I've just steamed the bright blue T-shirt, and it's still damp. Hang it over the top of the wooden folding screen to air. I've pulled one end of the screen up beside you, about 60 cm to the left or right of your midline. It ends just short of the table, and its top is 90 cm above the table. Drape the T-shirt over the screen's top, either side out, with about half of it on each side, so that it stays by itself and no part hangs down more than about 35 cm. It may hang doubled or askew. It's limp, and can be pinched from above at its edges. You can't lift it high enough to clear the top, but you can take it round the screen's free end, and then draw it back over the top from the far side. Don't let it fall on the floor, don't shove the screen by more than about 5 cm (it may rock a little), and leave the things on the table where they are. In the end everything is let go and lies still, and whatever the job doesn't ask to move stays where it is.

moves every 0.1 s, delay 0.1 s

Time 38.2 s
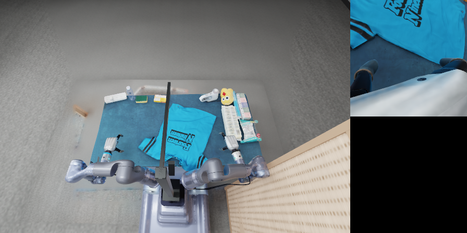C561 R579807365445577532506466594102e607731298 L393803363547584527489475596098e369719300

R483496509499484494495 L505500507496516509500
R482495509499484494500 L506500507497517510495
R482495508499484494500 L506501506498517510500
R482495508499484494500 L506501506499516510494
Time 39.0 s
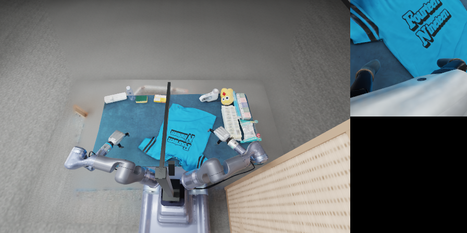C561 R563803373449586505459471586094e604721315 L399804369529596504540484590080e372709314

R478495510501484493500 L507502506501516509500
R477495511501485493500 L507502506502516510495
R476495512501485492500 L507502506503517510500
R472494513501485492493 L508503505503517509500
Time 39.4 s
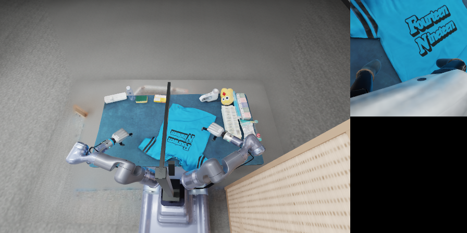C561 R554801377458590496438475575093e599716324 L402805371517599501562488577072e374707319

R470493515502485492493 L509503505504516508500
R468494514502487492494 L509503504504515507495
R468495514502490492500 L508503504504514506495
R474495512502492493500 L507502503503511505500
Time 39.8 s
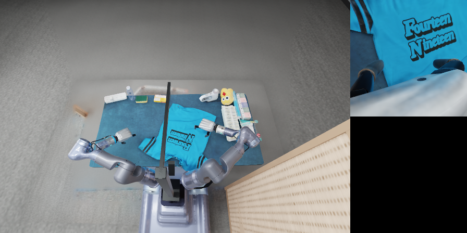C561 R542799383469595490423481561084e593710333 L405806373506600504579493561067e376707324

R474494513502493493496 L508503502503510504500
R470495514502493492495 L508504503504511505500
R470495513502494493500 L507503502504511504500
R471495513502494492500 L508504502504511504500
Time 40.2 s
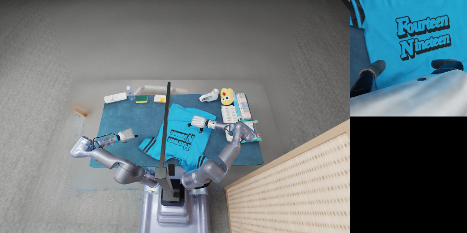C561 R530797389481598490415488552079e585704339 L408807374500600509588495547066e377708327

R470495514501494491500 L509505502504512504500
R471494513501494492500 L510505501503511503500
R472496513502494492492 L510510502504511504500
R470498514502495490492 L511516502505512504500
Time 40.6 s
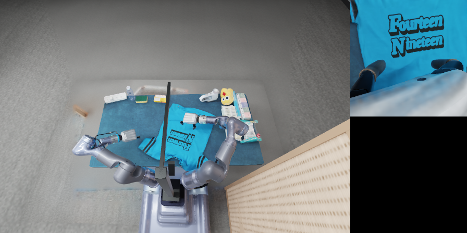C561 R518794394493599490411498545076e575699344 L411809375496599516595498533066e378711330

R471497512501495491500 L510516501504511503500
R471497513501495491500 L512521501505511502500
R474498513501496491500 L512525501505511502500
R475498510502497492500 L512525500503509502500
